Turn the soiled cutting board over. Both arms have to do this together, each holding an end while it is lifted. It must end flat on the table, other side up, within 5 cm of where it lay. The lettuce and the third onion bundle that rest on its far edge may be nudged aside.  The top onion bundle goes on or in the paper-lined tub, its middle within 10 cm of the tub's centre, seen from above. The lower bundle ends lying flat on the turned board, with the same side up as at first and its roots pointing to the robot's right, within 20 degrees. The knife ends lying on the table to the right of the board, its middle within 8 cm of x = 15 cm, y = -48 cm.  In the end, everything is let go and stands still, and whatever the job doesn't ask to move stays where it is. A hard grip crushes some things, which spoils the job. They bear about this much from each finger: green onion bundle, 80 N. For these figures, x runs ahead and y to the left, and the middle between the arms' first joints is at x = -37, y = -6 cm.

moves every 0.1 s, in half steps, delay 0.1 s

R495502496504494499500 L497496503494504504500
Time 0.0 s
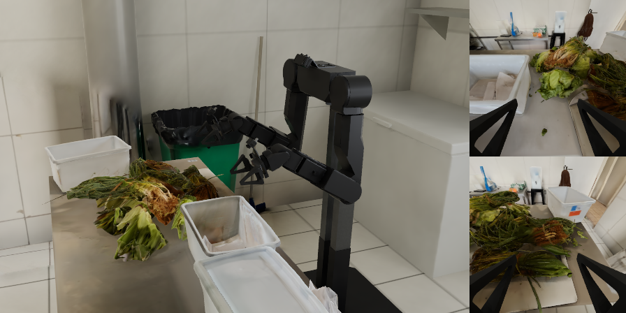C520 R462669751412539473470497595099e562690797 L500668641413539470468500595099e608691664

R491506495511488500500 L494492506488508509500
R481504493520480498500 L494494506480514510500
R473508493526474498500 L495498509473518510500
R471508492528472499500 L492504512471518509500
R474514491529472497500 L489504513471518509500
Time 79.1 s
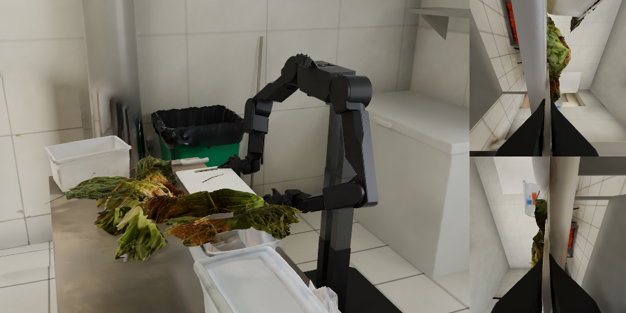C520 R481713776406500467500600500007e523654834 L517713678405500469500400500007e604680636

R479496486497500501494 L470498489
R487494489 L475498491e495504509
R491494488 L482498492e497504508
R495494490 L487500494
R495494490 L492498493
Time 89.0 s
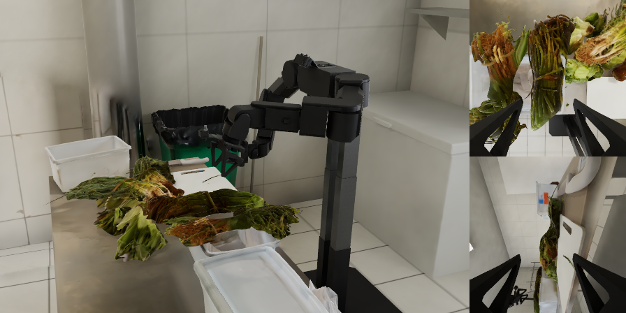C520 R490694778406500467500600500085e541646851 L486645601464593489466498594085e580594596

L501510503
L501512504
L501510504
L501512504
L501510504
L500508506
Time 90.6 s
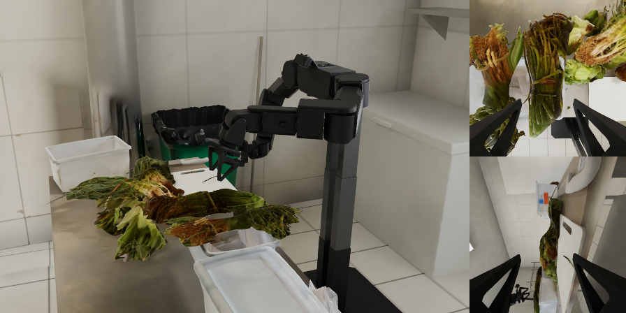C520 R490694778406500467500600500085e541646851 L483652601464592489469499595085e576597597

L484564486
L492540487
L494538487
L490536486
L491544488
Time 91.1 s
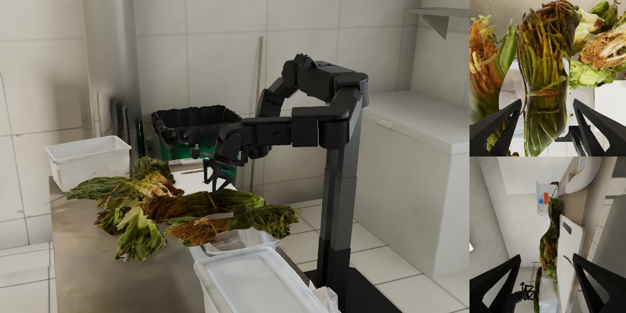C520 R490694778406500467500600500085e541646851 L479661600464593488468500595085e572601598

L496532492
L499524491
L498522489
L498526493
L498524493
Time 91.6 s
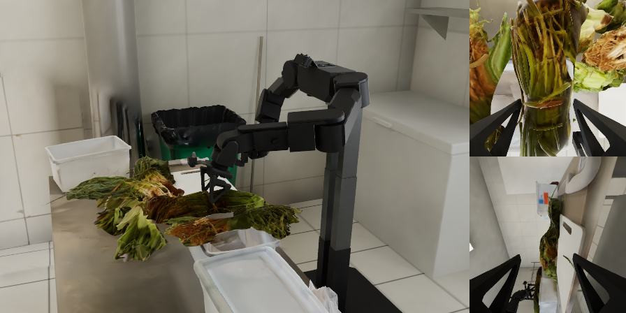C520 R490694778406500467500600500085e541646851 L477667599464593488468500595085e569604599

L498522493
L499522491e495520502
L500524494e497522503
L501520496
L498502495
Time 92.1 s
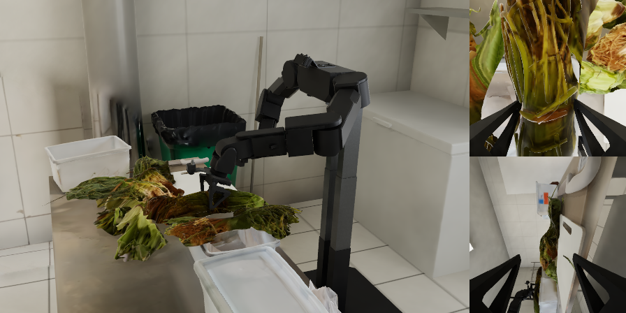C520 R490694778406500467500600500085e541646851 L477672599466593488469501595085e568607600

L496496492
L498496493
L498496495
L498496495
L499498496
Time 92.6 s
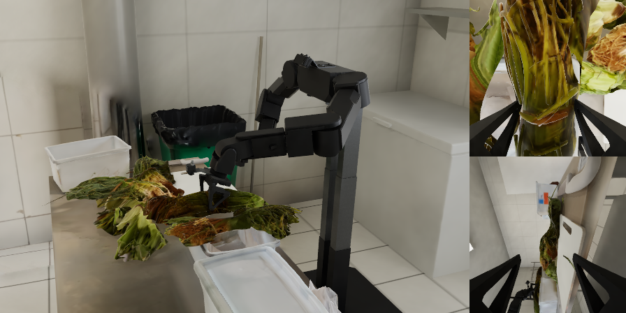C520 R490694778406500467500600500085e541646851 L477672598466593488468501595085e568607600

hold
hold
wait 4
L500502500500498500460
L500500500500498500460
L499502502500502500460
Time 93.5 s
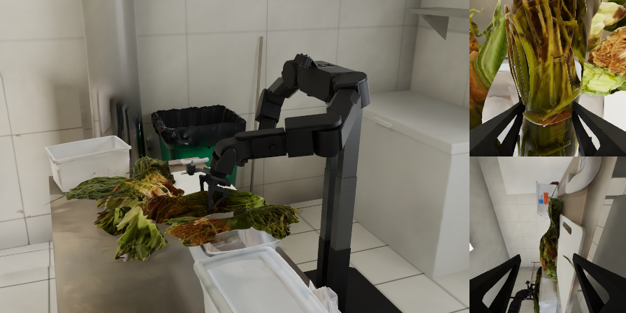C520 R490694778406500467500600500085e541646851 L477672597465593488467500594062e568607600

L499500502500502500460
L501500503500500500460
L499500502500500500460
L499478502
L500456500
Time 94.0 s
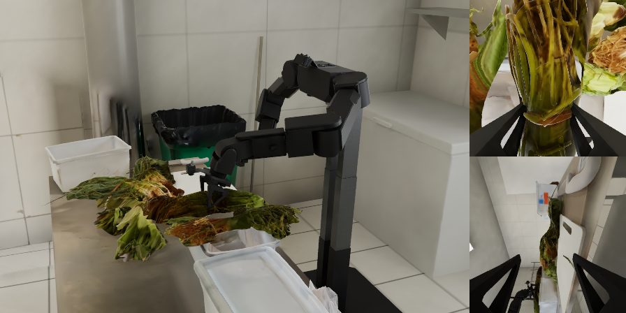C520 R490694778406500467500600500085e541646851 L477672598466593488467500594062e568607600

L498418506500504500490
L492380512498506506490
L486390533496516511490
L490424554496526511490
L498466573498532506490
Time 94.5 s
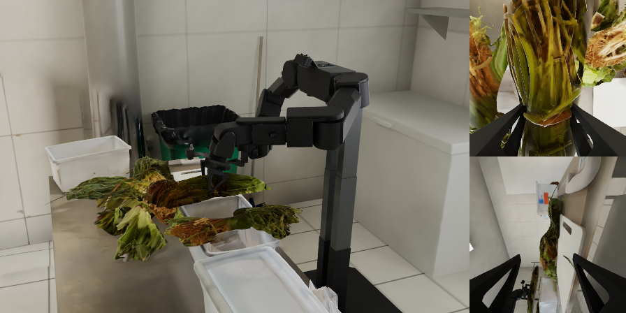C520 R490694778406500467500600500085e541646851 L477659603468594491473500596061e569602599

L499476576498532506490e505504498
L500478572498532506490e503508499
L498480578500532506490
L500484578501532504490
L495480581500532506490
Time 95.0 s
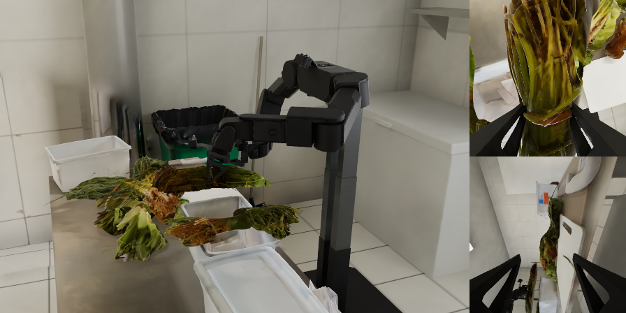C520 R490694778406500467500600500085e541646851 L479659620467594500499499600061e569603599

L495484587500532506490
L497490588499532504490
L496494583499532504490
L497498582499532504490
L496500579499530504490
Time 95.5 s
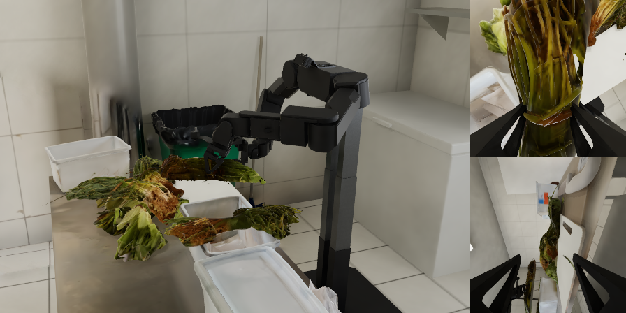C520 R490694778406500467500600500085e541646851 L479659640467594511527499596061e564604602

L495502581499530504490
L495506581499530504490
L495508581499528504490e467520520
L494510578499526504490e467522522
L493508582503526503490
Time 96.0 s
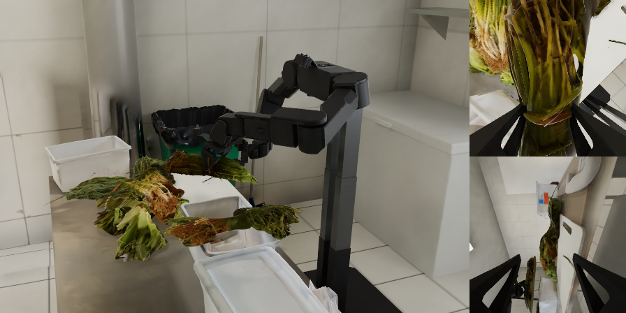C520 R490694778406500467500600500085e541646851 L478664656470594516547500588061e557607606

L489506579502526505490
L486506571500524506490
L488516566499522504490
L486522565499522502490
L485524562499520502490
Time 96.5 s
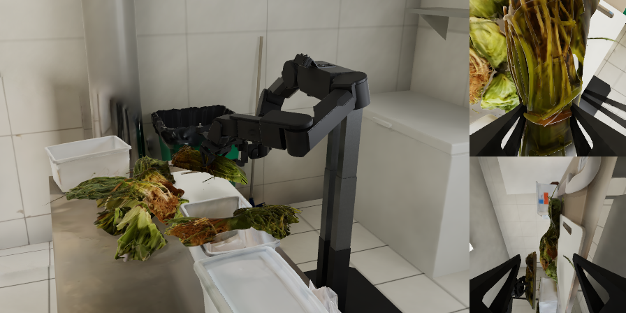C520 R490694778406500467500600500085e541646851 L477669675474593524566499575061e548612612

L483524562499518502490e462526537
L481524559499518502490e463526540
L478520562501518503490
L478518562501518504490
L476518562501518504490
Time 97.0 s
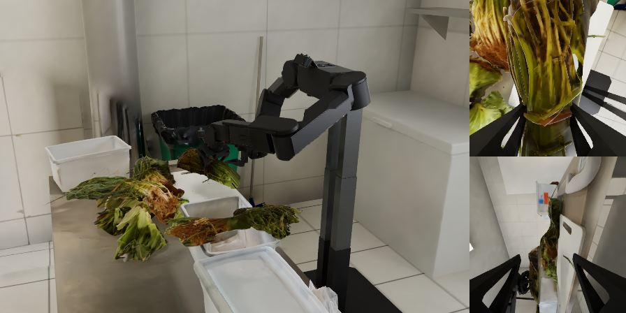C520 R490694778406500467500600500085e541646851 L476678692479593529578498562060e539618622

L481526561499518502490
L481530559499516502490
L484532558499516502490
L483532555499516502490
L483542549497514501490e475528555
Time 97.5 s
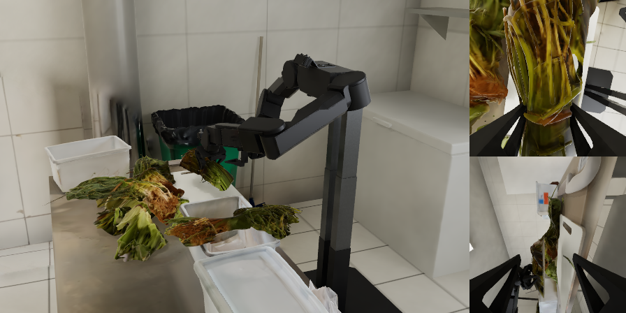C520 R490694778406500467500600500085e541646851 L473686708484593533588498548060e531622634

L483550543497512501490e480532552
L486552527
L484542509501502503490
L486532497
L487516495
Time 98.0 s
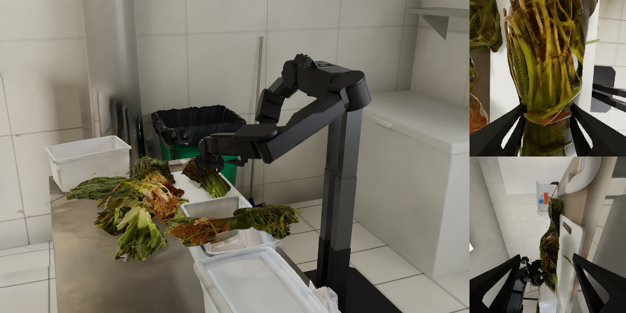C520 R490694778406500467500600500085e541646851 L472699716487593535592498540060e527629644

L493514502
L494512506
L492514504
L493512502
L493510502
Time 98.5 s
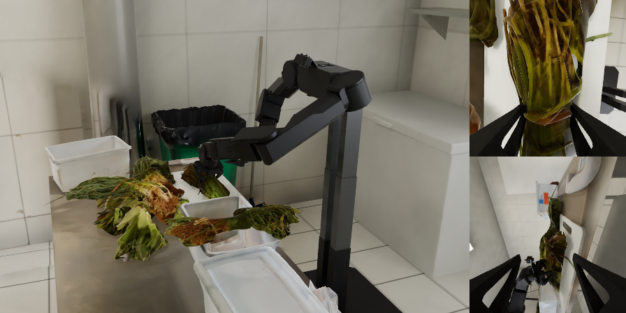C520 R490694778406500467500600500085e541646851 L471704715486593534591498540060e527631646

L493506502
L492506504
L495508502
L496504501
L496502501
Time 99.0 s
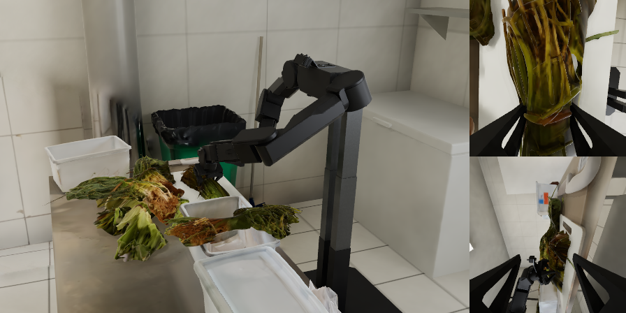C520 R490694778406500467500600500085e541646851 L471707716486593535591499540060e527633647

L494498500
L494498500
L494498498
L494496498
L494496498
L496498499
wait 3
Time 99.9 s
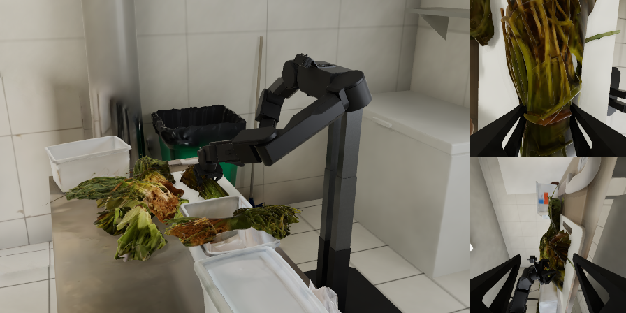C520 R490694778406500467500600500085e541646851 L471707716486593535591499540059e527633647

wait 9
L498498499500500500533
L498496499500500500533
L498498499498500499528
L503504499498498499508
L506506502
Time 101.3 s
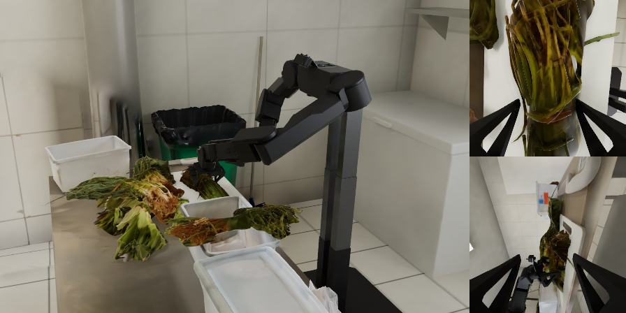C520 R490694778406500467500600500085e541646851 L470706716485593535592500540090e527632647

L508506503
L508506501
L508486494
L511466487
L517434476
L511406462
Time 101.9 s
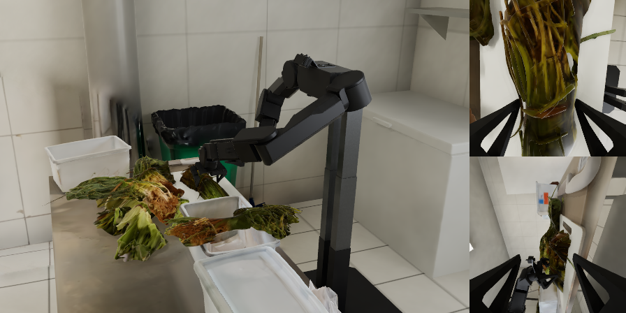C520 R490694778406500467500600500085e541646851 L473704715487594533592498540090e528631645

L514388460502502505500
L526390467503502503500
L541400472e538476433
L548404472502502505500e542480434
L543422481507502505500
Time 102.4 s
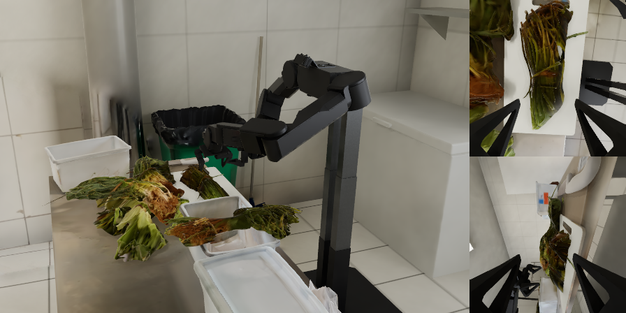C520 R490694778406500467500600500085e541646851 L479680704487594533591498542090e534622630

L537440485503504503500
L515462493
L505478498
L501488498
L501490498
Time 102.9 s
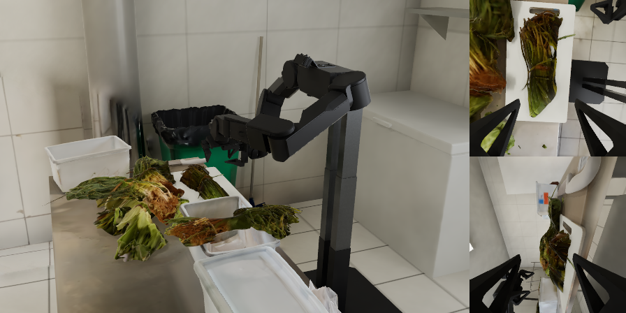C520 R490694778406500467500600500085e541646851 L484673703487593534592499540090e537620625

L501490498
L501490498
L499490496
L499494496
hold
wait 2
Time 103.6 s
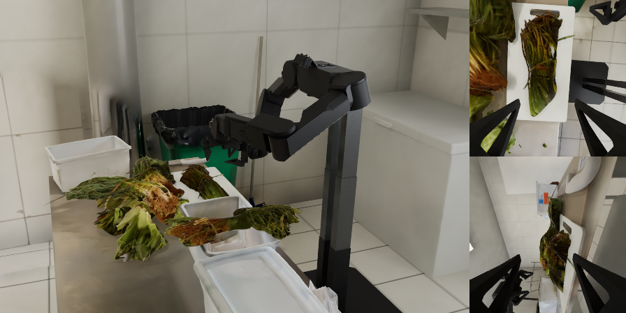C520 R490694778406500467500600500085e541646851 L484672702486593534592499540090e538620624

hold
hold
hold
hold
hold
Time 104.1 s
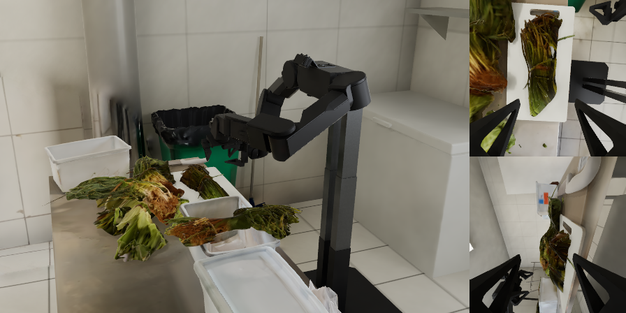C520 R490694778406500467500600500085e541646851 L484672702486593534592499540090e538620624

hold
hold
hold
hold
hold
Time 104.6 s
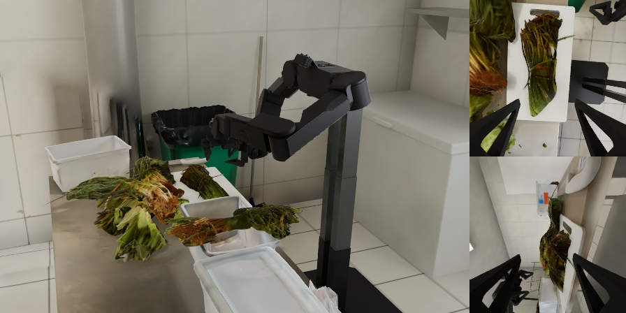C520 R490694778406500467500600500085e541646851 L484672702486593534592499540090e538620624

done
